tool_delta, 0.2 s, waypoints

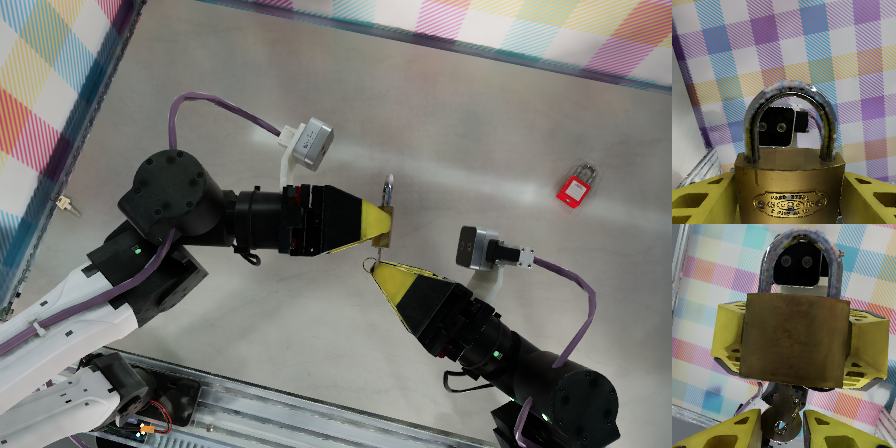R 49 415 65, -81 -24 53, -7 95 31, 19. L 42 407 111, 100 -1 -4, -1 -98 -18, 47. Camera 748, 1 96 27, 100 -1 0

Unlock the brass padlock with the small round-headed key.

R503500498490512495481 L490502502499494500455
